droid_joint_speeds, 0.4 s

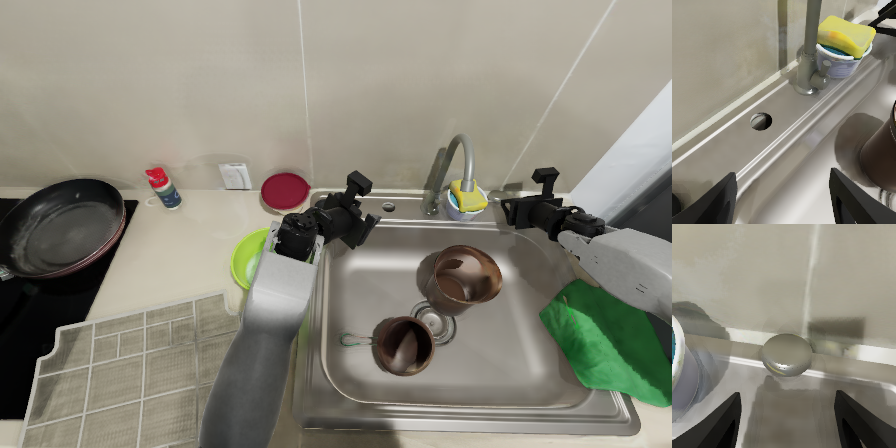R joints -28 -60 51 87 -71 -13 -13, 689 -397 69, 83 11 -55, 14 -99 0, 56. L joints 4 4 -14 -105 -15 41 41, 595 -12 144, 61 -65 -46, -73 -68 0, 55. Torso joints -96. Base. Head 0 54. Camera 160 60 712, 58 -1 -81, 0 -100 1

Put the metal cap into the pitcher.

[-0.09, 0.17, 0.05, -0.26, 0.10, 0.00, 0.10, 0.38, 0.00, 0.00, 0.00, 0.00, 0.00, 0.00, 0.00, 0.38, 0.000, 0.000, 0.000, 0.000, 0.00, 0.00]
